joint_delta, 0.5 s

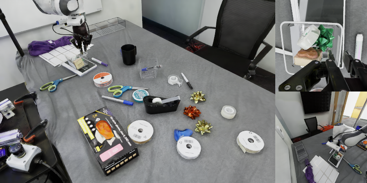R joints 8 32 16 -114 -12 138 110, 530 240 94, -10 -2 -99, 98 17 -10, 23. Camera 265 -724 608, 40 62 -67, 81 -58 -5

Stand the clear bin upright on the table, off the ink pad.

R502507498500498507500501
